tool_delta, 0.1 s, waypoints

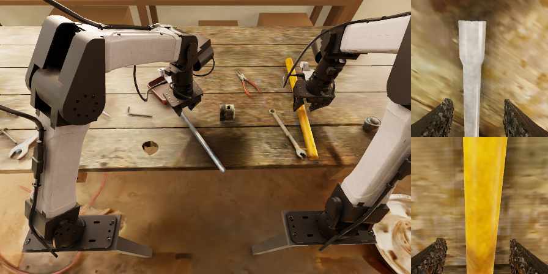R 329 530 449, 0 100 2, 100 0 -4, 53. L -63 527 434, -5 100 7, 84 0 55, 42. Camera 561, 1 85 53, 100 -1 0

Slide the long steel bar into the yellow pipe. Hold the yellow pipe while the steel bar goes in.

R507503516500502500499 L498497520500500501499
